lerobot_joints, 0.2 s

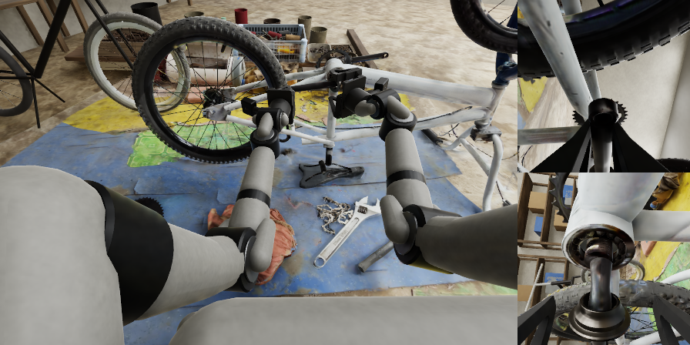R joints -20 -6 17 -76 82 37 7, 750 -152 434, 92 39 -6, -1 -13 -99, 79. L joints -10 -22 -5 -76 81 6 3, 744 -22 424, 96 -28 3, 0 12 99, 16. Torso joints 49. Base. Camera 63 58 786, 70 1 -72, 0 -100 -1
{"right_j1.pos": -20.4, "right_j2.pos": -5.7, "right_j3.pos": 17.4, "right_j4.pos": -76.4, "right_j5.pos": 81.5, "right_j6.pos": 37.2, "right_j7.pos": 6.9, "right_grip.pos": 88, "left_j1.pos": -10.1, "left_j2.pos": -21.5, "left_j3.pos": -4.7, "left_j4.pos": -76.1, "left_j5.pos": 81.5, "left_j6.pos": 6.5, "left_j7.pos": 2.6, "left_grip.pos": 18, "t1.pos": 49.0, "forward.pos": 0.0, "left.pos": 0.0, "turn_left.pos": 0.0}

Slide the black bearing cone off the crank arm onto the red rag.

{"right_j1.pos": -20.6, "right_j2.pos": -5.7, "right_j3.pos": 17.4, "right_j4.pos": -76.4, "right_j5.pos": 81.6, "right_j6.pos": 37.2, "right_j7.pos": 6.9, "right_grip.pos": 89, "left_j1.pos": -10.2, "left_j2.pos": -21.6, "left_j3.pos": -4.6, "left_j4.pos": -75.7, "left_j5.pos": 81.5, "left_j6.pos": 6.4, "left_j7.pos": 2.4, "left_grip.pos": 10, "t1.pos": 49.0, "forward.pos": 0.0, "left.pos": 0.0, "turn_left.pos": 0.0}
